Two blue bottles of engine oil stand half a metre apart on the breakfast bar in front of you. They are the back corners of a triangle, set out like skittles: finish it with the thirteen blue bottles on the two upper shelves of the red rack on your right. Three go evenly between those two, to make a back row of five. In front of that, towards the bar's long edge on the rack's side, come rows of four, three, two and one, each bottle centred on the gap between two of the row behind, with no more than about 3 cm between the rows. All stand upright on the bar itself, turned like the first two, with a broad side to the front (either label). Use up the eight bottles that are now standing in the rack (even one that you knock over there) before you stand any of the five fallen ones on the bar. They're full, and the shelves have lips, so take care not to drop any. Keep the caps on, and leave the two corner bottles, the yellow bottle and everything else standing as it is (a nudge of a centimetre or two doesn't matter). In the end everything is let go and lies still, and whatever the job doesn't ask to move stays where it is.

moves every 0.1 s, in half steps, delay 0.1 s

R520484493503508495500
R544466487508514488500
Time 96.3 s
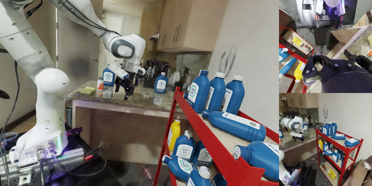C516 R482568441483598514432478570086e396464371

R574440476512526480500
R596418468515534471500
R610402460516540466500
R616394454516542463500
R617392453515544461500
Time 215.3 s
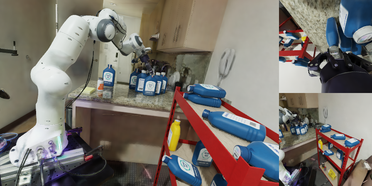C516 R536539535560580489517500599040e441480435

R498506501
R498506501
R498506501
R498506501
R498506501
R498506501
R498506501
R497506500
R497506500
R497506500
R497506500
R497506500
R497504500501500502533
R497502500501500502533
R497500500501500502533
R497494497501500502526
R483466499500502500517
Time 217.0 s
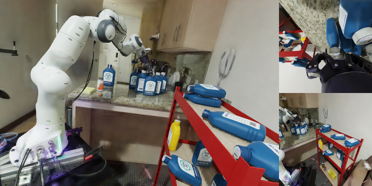C516 R536540536559580490517500599060e441480436

R469438500500502500509
R454418473500500500500
R445408442498498501500
R458430407
R469460380495494504500
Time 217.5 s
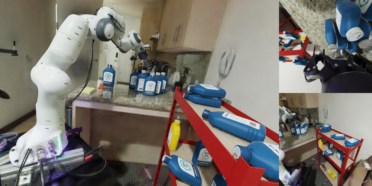C516 R531531536560580492517497599073e438477433

R482490364493492504500
R487504383495492504500
R487510383495492504500
R484512382497492503500
R485510377497492503500
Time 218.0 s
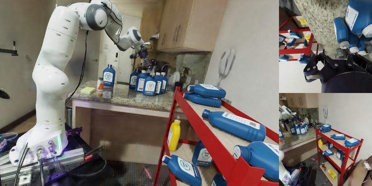C516 R532531522559580492515499599073e433470422

R485504392496492501500
R485504387497492500500
R486504384498494501500
R486508375498494501500
R488504393
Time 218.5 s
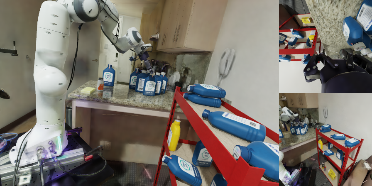C516 R532534507559580493513499599073e426465413

R486504391
R485506389
R487510383499496498500
R486506397
R486506394
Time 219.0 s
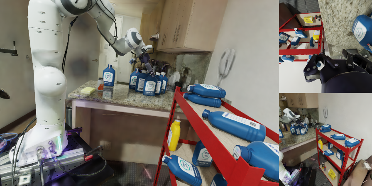C516 R534538489559580493513500599073e419462405

R486506391499498496500
R490508383
R490504398
R490504396498500494500
R492506394496502493500
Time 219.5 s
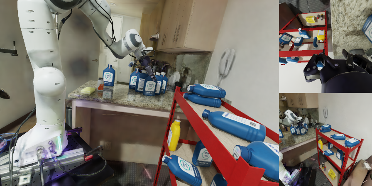C516 R534541476560580492514499599073e413461399

R493508386496502493500
R493506401498502491500
R491506400498506491500
R492508397499508490500
R492512391498510488500
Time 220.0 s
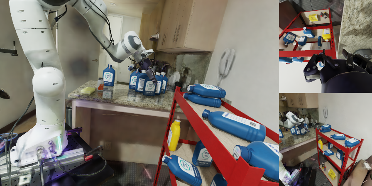C516 R536545461562578489517501599073e408460395

R492508407499508490500
R491510406501512489500
R491510403500516487500
R493514393498518486500
R491510408500514487500
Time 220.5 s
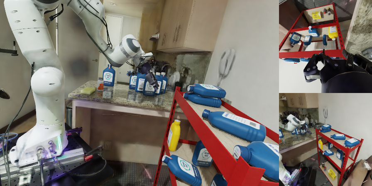C516 R537549446565574483524501597073e405461393

R491512408498518486500
R492512404496522483500
R494516397494528481500
R495520392492534478500
R495522389489538475500
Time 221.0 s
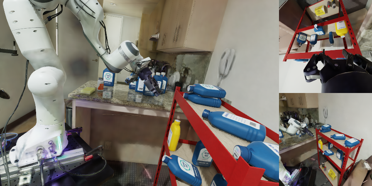C516 R538553430568568473537500593073e403461393

R495516410490532479500
R500518413489532481500
R506520408487534482500
R509520411486532483500
R513526407486530483500
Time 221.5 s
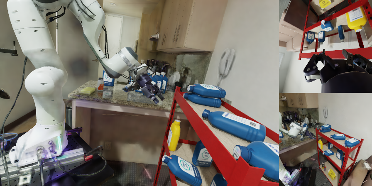C516 R539558415568558455555500583073e406461396

R519528405485530482500
R524528401485530482500
R522518424486522486500
R527518427487520488500
R531516422486520486500
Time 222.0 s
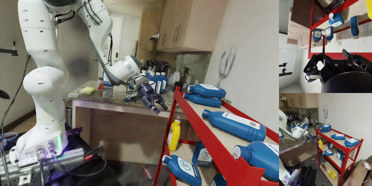C516 R541565400564548440568500573073e416461398

R533520412484522484500
R529518426487518488500
R532522423487518490500
R537520419487518490500
R539522410485518489500
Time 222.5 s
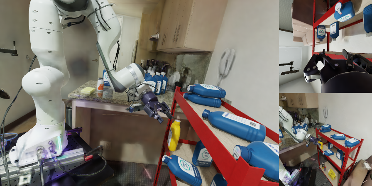C516 R545571387560540430576500565073e427463399

R533518422487514490500
R534522419487514490500
R537522417485514492500
R540522408484516490500
R535516423485512492500
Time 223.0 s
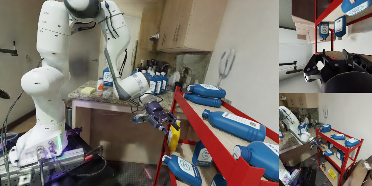C516 R551577374555532423581500558073e439466399

R536520422485512492500
R539520420485512492500
R542522410484512490500
R535516423486510493500
R538518421486510493500e557538502
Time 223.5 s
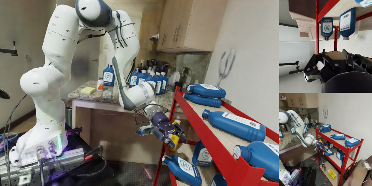C516 R557584360551524417585500552073e452473398

R539516420485510492500
R544516413484510490500
R537510429485508492500
R540514430484506493500
R542514425484506493500
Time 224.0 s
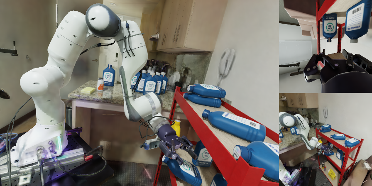C516 R562590348547519414588500548073e462480397

R544516419484508493500
R537512426485506494500
R537508432486506493500
R533504440488504495500
R530498446488504495500
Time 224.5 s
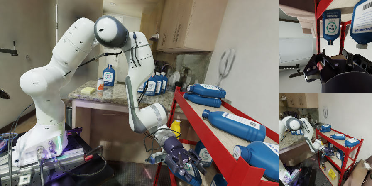C516 R568596337545513411589500545073e471488396

R525494450488504495500
R522492455489504496500e520524478
R517488462489502496500e515520477
R516488466492502496500
R514486470492502496500
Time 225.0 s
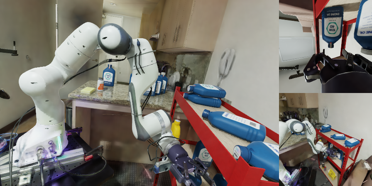C516 R572599331543510410590500544073e475494393

R512484471492502496500
R512484474492502496500
R510482478492502496500
R507480481493502498500
R506478485493502498500e500500484
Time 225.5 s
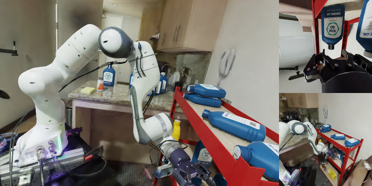C516 R574601328543509410590500543073e477496391

R504476486493502498500e497498484
R501476486493502498500
R501476486492502499500
R501480489
R500486494
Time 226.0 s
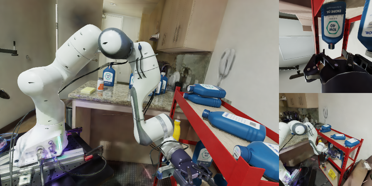C516 R574599327542506410591499542073e477497390

R500492500
R500494500
hold
hold
hold
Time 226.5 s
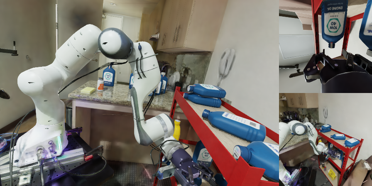C516 R574598326542505409591500542073e477497390

hold
R510490478499500498500
R522482461495502497500
R520482459495502497500
R524492454495502497500
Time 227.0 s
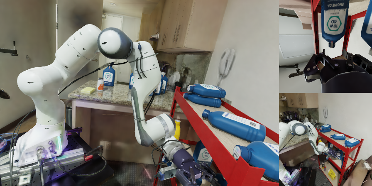C516 R575596324542503409591500542073e477497389

R524506454
R525514458496500498500
R521518469
R522522473e515528477
R520522478e513526476
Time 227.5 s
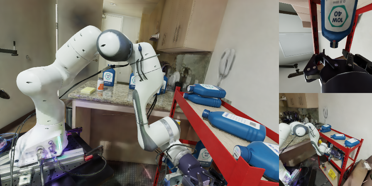C516 R578594316540500409591500540073e478499386

R518520477
R515518477
R513518484
R514518488
R515520490
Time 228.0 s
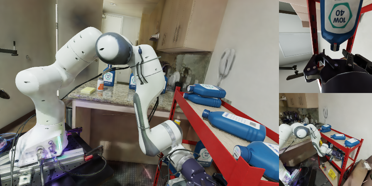C516 R580595312541499409591500541073e479501382

R515520490e509520479
R514520491e507518481
R509518492
R506514495
R506512500
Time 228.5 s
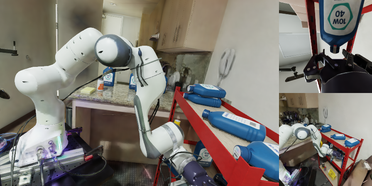C516 R581596310541500409591500541073e480503380

R505512503500500500460
R505512503500500500460
R504510502500500500460
R503506500498500501460
R502502499500500500460
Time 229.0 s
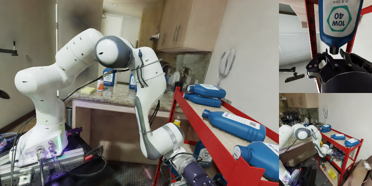C516 R582598311541500409591500541048e480503380

R500498500500500500460
R500498500500500500463
R500498500500500500463
R500498500500500500463
hold
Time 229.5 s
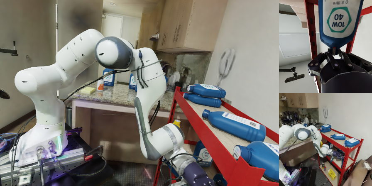C516 R582598311541500409591500541037e480503380

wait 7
R496480501
R490462501
R487436500
R483410501501500502490
R465392506504500502490
R450384509508502504490
R423400518512502505490
R404420523516502507490
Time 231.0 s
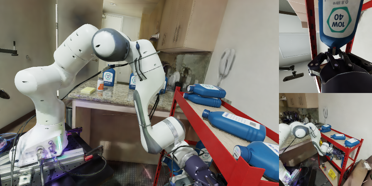C516 R581590312541503409591501541037e476497380

R391436529519502507490
R385444534521502509490
R385444537522500510490
R388438537523500509490
R395432537526500509490
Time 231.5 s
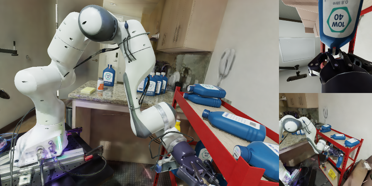C516 R566586316540517410591501541037e464483382

R401428534527500511490
R412426532527500511490
R424426531527500511490
R434426527526500509490
R445428525526500509490
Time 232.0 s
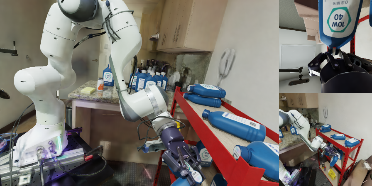C516 R554581322538536415591501541037e448471384

R453428524527500511490
R457428523530500511490
R460424524534500513490
R458420525539500515490
R458416525541500515490
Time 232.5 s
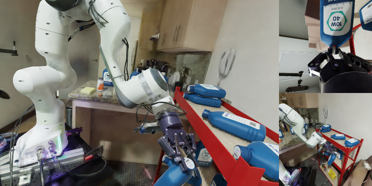C516 R548574326532557424592502540037e436465386

R457414526541498515490
R458414528543498514490
R458418528543496514490
R459420529543496514490
R461422531542496512490
